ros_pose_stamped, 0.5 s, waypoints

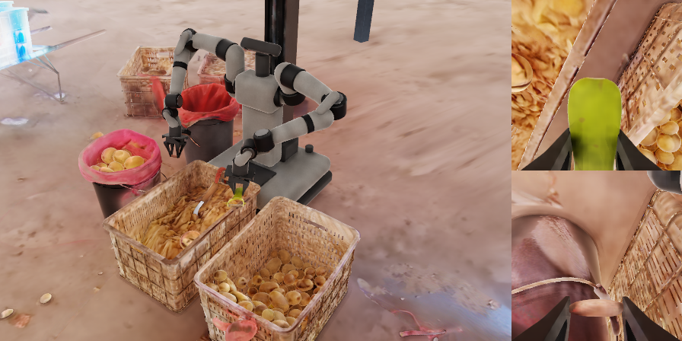R 277 -309 269, 27 10 -96, -23 97 4, 36. L 440 190 379, 4 -5 -100, -46 89 -7, 29. Base. Camera 1457 1006 1364, -67 -49 -56, -59 81 0
right_pose: {position: {x: 0.2768, y: -0.3093, z: 0.2685}, orientation: {x: -0.113, y: 0.983, z: 0.035, w: 0.141}}
right_gripper: {position: 0.0356}
left_pose: {position: {x: 0.4400, y: 0.1895, z: 0.3790}, orientation: {x: -0.237, y: 0.971, z: -0.031, w: 0.012}}
left_gripper: {position: 0.0286}
base: {forward: 0.0000, left: 0.0000, turn_left: 0.000}

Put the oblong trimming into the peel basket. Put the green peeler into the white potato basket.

right_pose: {position: {x: 0.3166, y: -0.2146, z: 0.3390}, orientation: {x: 0.022, y: 0.988, z: 0.048, w: 0.144}}
right_gripper: {position: 0.0000}
left_pose: {position: {x: 0.4975, y: 0.3159, z: 0.3854}, orientation: {x: -0.451, y: 0.889, z: -0.057, w: 0.047}}
left_gripper: {position: 0.0000}
base: {forward: 0.0000, left: 0.0000, turn_left: -0.001}
